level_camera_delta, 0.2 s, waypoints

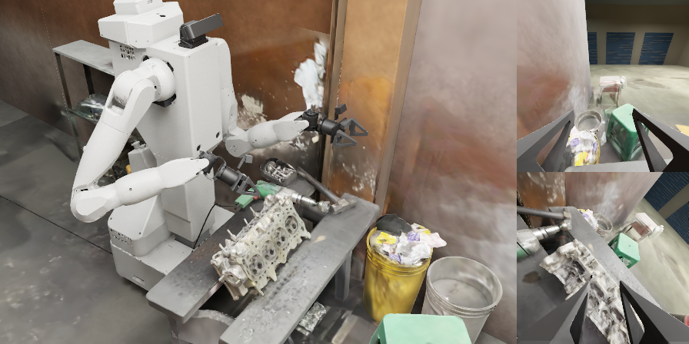R -9 1067 1430, 83 54 -10, 18 -43 -88, 45. L 367 915 1556, 80 2 -60, -60 0 -80, 89. Camera 1305, 0 56 83, 100 0 0

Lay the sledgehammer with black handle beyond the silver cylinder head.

R519496510492490501501 L522471480499500498500
